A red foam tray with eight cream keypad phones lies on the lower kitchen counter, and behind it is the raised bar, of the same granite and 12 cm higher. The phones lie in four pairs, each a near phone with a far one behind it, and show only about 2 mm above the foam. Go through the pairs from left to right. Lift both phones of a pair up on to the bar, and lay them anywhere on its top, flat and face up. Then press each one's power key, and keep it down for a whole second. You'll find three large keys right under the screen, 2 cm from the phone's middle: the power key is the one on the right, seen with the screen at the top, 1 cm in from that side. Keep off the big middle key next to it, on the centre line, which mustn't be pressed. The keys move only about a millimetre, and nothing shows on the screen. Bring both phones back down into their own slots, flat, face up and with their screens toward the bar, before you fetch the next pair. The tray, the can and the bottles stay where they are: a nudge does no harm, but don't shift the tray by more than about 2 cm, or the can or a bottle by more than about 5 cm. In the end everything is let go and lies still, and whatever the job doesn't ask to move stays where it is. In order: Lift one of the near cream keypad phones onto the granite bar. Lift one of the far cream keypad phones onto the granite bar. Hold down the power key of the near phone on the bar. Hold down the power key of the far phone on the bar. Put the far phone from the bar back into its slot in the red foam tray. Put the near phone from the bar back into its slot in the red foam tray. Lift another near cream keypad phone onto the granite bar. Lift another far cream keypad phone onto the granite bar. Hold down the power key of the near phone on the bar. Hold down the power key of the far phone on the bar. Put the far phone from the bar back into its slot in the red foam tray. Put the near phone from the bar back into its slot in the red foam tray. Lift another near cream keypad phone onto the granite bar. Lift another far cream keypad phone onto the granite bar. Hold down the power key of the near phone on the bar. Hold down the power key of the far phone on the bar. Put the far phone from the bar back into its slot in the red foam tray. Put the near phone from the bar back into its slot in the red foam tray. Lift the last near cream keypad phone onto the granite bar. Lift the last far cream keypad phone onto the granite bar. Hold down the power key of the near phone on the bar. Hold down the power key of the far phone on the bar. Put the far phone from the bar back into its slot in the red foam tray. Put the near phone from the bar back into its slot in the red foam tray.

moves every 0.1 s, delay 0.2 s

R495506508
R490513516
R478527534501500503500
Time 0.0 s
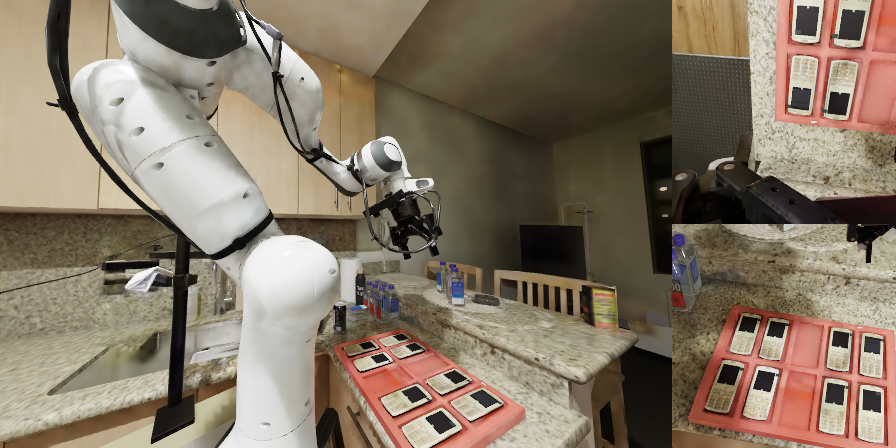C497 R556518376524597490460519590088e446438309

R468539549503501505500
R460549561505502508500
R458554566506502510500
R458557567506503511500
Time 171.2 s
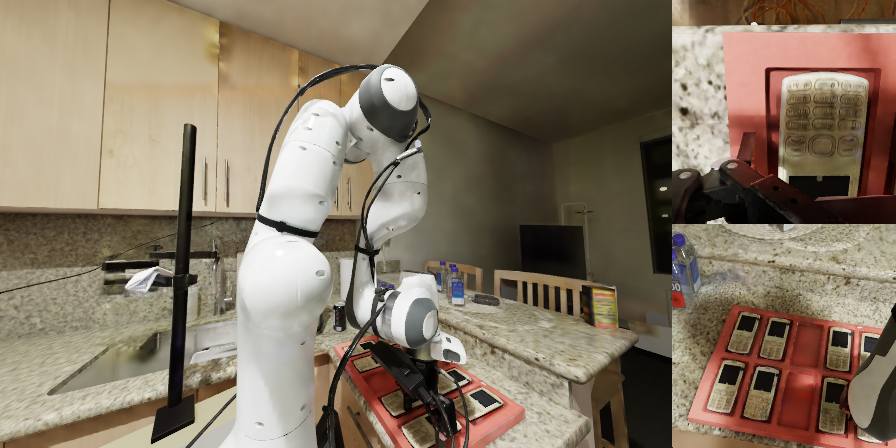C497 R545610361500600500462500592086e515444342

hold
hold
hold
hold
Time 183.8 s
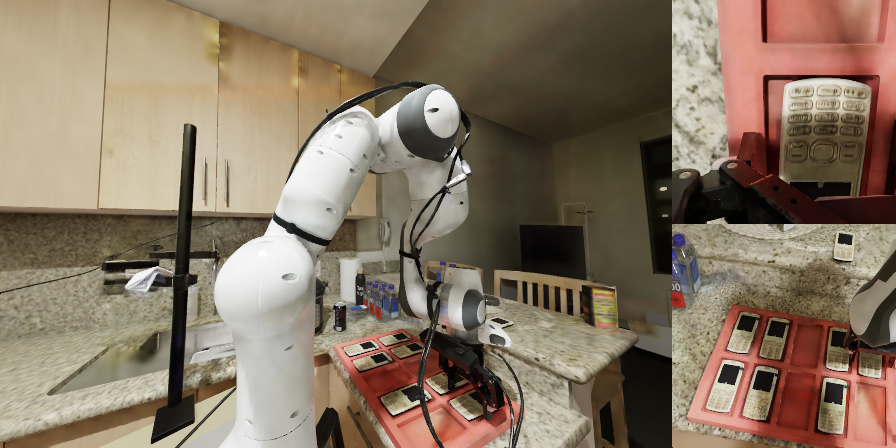C497 R582611376500600500463499593086e529453338

R503500501
R503500501
R502500501
hold
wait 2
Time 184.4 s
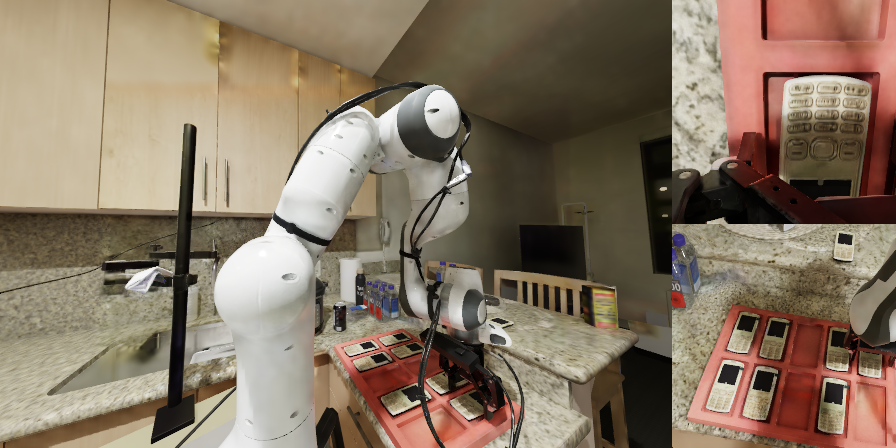C497 R582611376500600501463499593086e529453338

hold
R500500500500501500460
R500500500500501500460
R500500500500500500460
R500500500500500500467
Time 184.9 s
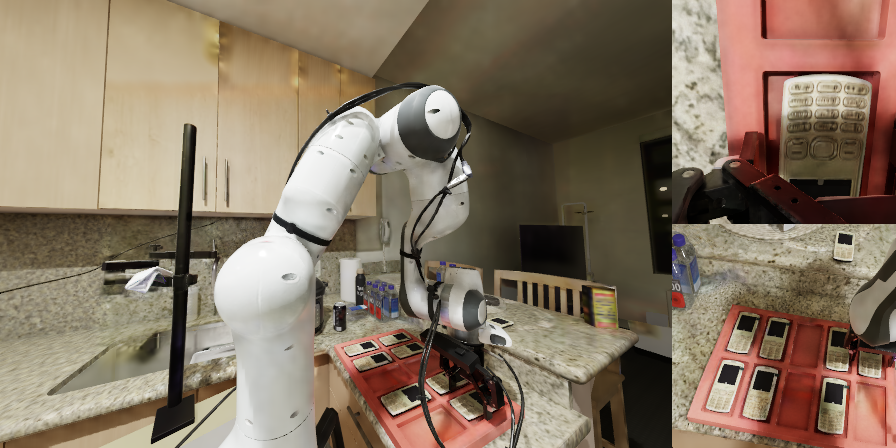C497 R582611376500600501463499593084e529453338

R501502498500501500477
R500504495500501501485
R499504496500501501486
R499504496500501501486
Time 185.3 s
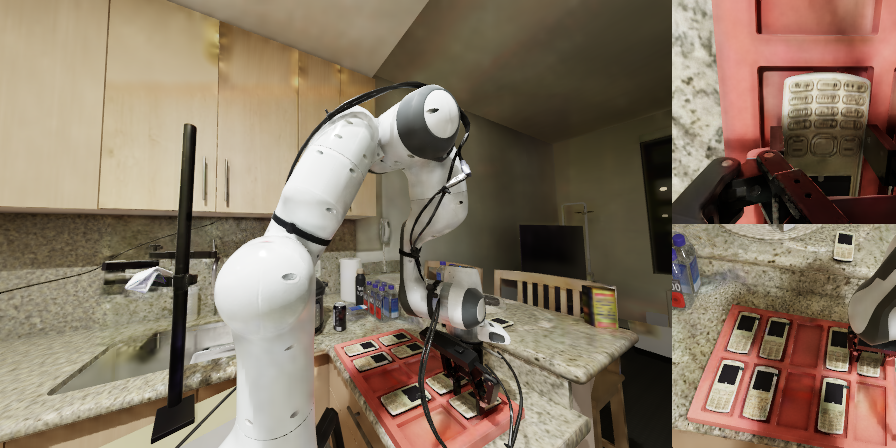C497 R582610377500600501463499593055e529453338

R497494495
R495483494
R497460495
R499437496500500501490
R512420503
R524411508499497500490
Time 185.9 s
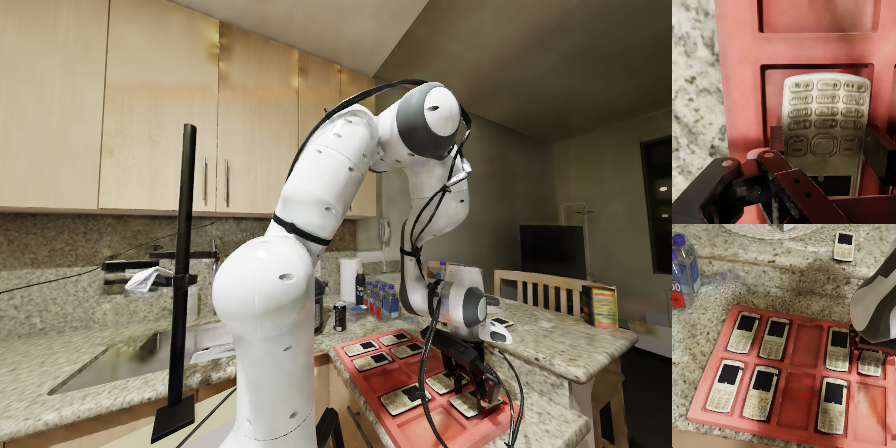C497 R583608377500600502464498593055e527452337

R539418515498496500490
R550428521499496501490
R560446528500496502490
R567461532501496503490
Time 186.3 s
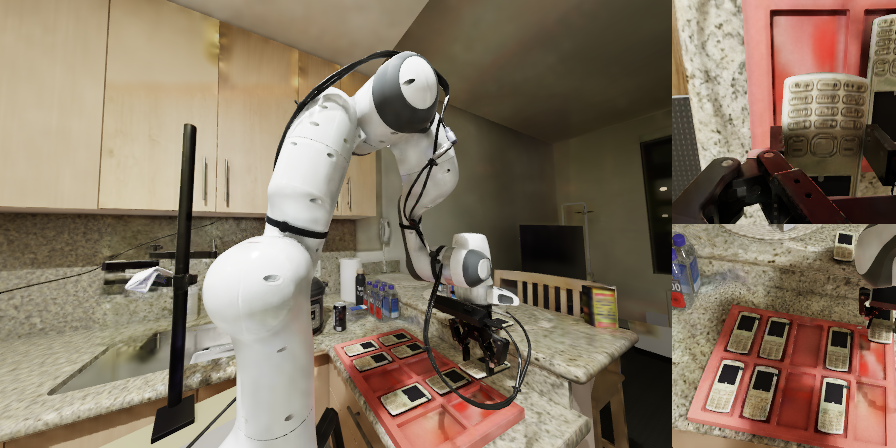C497 R593586379502600500464500593055e519444334

R573478537502496503490
R577491541502496504490
R579500542502495504490
R581505541501495503490
